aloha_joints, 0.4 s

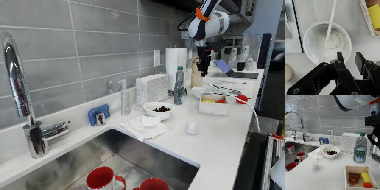R joints -27 11 -16 -122 -13 142 -31, 420 -437 174, -1 -25 -97, 6 97 -25, 26. Camera 108 462 338, 64 -71 -31, -75 -66 -4
[-0.477, 0.200, -0.284, -2.137, -0.222, 2.481, -0.540, 0.29]

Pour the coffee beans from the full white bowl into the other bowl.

[-0.498, 0.202, -0.260, -2.133, -0.162, 2.452, -0.604, 0.30]
